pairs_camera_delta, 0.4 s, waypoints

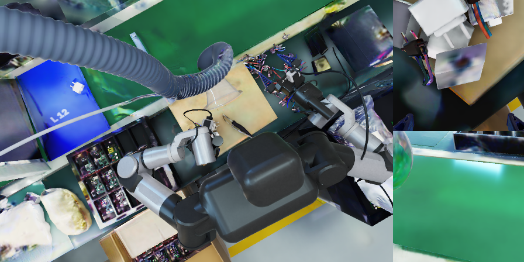R 294 -267 1185, -68 -68 27, 71 -70 2, 103. L 30 73 1248, 5 5 100, 97 23 -7, 67. Camera 1383, 0 -4 -100

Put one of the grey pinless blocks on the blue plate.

L: position x=+5 y=+2 z=+50 rotation rx=+0.1 ry=-0.1 rz=+0.1 grip=-1
